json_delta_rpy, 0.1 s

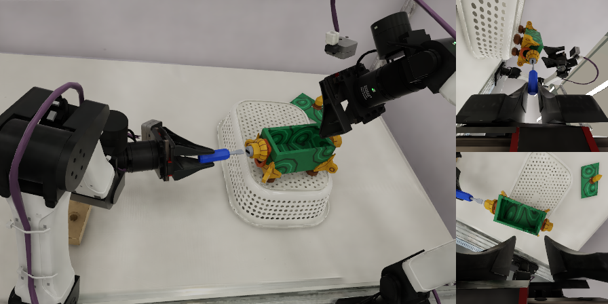R 279 -196 246, 49 29 -82, 51 -86 0, 67. L 266 43 164, 19 -98 -1, 39 6 92, 22. Camera -249 190 731, 66 -24 -71, -15 -97 19

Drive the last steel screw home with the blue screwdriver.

{"left": {"grip": 0.00}}
